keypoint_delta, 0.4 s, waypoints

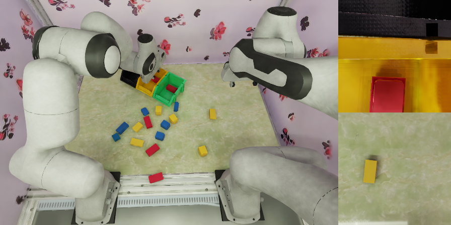R 298 535 447, 3 100 -2, 100 -3 5, 78. L -77 780 724, 9 98 16, 53 -19 83, 38. Camera 851, 0 86 51, 100 0 0

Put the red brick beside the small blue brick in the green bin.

L493461446505504491487500489
